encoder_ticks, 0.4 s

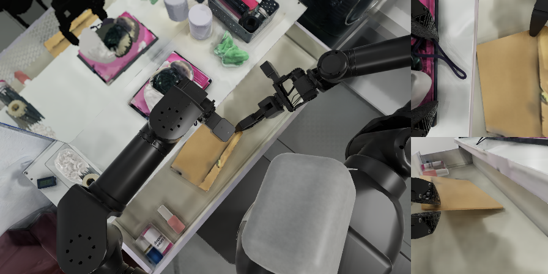R joints 78 -84 -39 -129 -136 25 0, 259 -161 -71, 26 77 -58, -25 -53 -81, 10. L joints 85 166 81 -98 -12 0 -82, 415 -74 2, 17 1 -98, -4 100 0, 92. Camera 227 43 792, 11 -13 -99, -75 -66 0
2935,1096,1599,586,504,2327,2049,10,3018,3936,2969,929,1909,2048,1118,92

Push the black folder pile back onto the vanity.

2950,1050,1627,556,525,2235,1996,0,3018,3936,2969,929,1909,2048,1118,92
